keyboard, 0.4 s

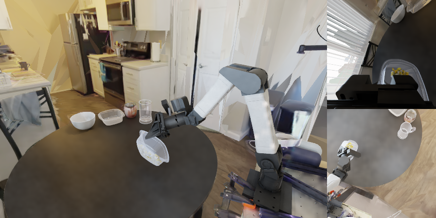R -65 435 654, -94 35 4, 32 79 52, 14. Camera 625, 0 41 91, 100 0 0

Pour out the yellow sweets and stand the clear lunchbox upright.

> a10 r4 s12 k9 j7 x14
